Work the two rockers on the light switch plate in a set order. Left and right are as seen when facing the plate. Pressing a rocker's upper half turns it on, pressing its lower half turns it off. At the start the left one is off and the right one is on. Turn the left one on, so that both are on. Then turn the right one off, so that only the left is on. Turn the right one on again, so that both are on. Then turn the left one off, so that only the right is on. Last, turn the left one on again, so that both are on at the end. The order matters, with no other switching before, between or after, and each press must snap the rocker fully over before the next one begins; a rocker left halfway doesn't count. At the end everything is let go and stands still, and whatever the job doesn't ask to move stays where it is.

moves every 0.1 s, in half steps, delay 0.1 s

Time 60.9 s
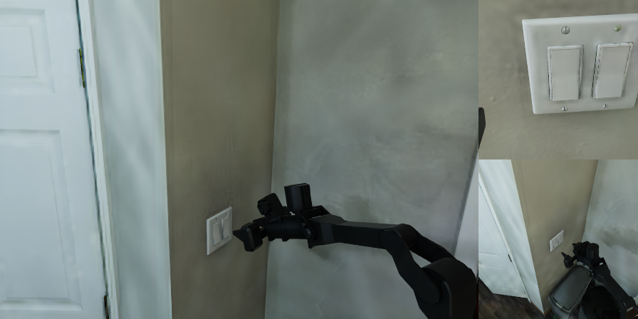C515 R504602446427533560564502577086

hold
hold
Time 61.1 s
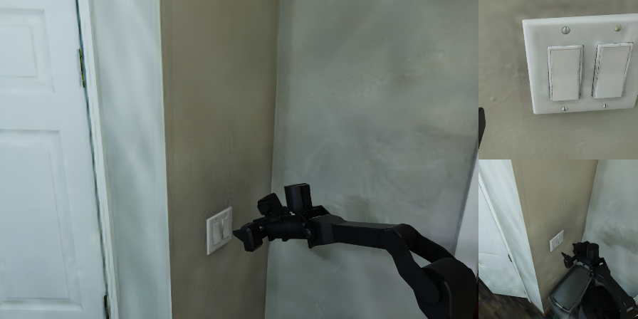C515 R504602446427533560564502577086

hold
hold
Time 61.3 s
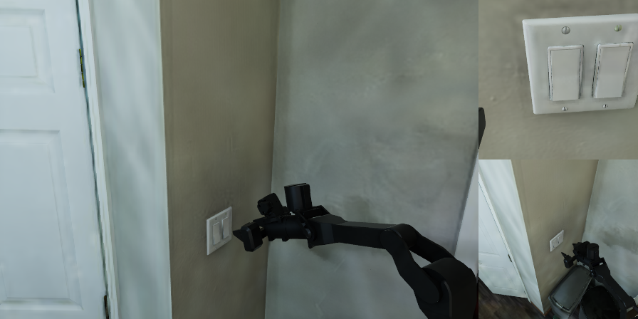C515 R504602446427533560564502577086

hold
hold
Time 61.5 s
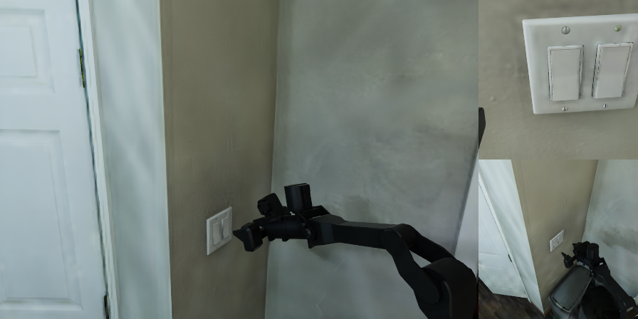C515 R504602446427533560564502577086

hold
hold
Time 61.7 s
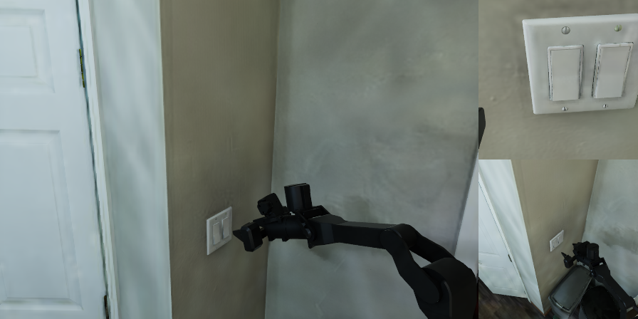C515 R504602446427533560564502577086

done
